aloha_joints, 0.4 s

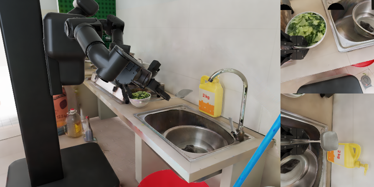R joints -5 -68 36 -129 -78 16 -46, 460 -245 303, 76 8 -64, 10 -99 0, 11. L joints 78 167 55 -120 92 57 30, 324 14 242, 35 -7 -93, -91 20 -36, 6. Camera -194 -1249 709, 41 86 -30, 90 -43 0
[1.361, 2.916, 0.959, -2.095, 1.604, 1.000, 0.529, 0.06, -0.087, -1.193, 0.633, -2.256, -1.368, 0.275, -0.805, 0.11]

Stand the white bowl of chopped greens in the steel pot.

[1.305, 2.914, 1.010, -2.128, 1.678, 1.021, 0.538, 0.00, -0.087, -1.193, 0.633, -2.256, -1.368, 0.275, -0.805, 0.00]
